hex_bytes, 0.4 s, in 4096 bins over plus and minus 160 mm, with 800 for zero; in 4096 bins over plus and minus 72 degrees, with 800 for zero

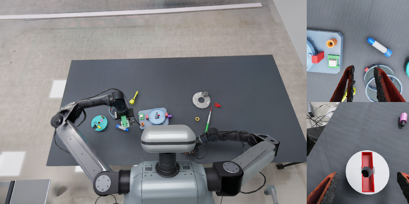R 182 1151 165, -67 71 -22, -33 -1 95, 64. L -182 972 312, 3 99 -14, -98 0 -21, 23. Camera 1189, -2 92 40, 100 2 0

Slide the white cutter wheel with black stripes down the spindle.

7FF7FE87A7FF7FF80154C800800800800800800C0C
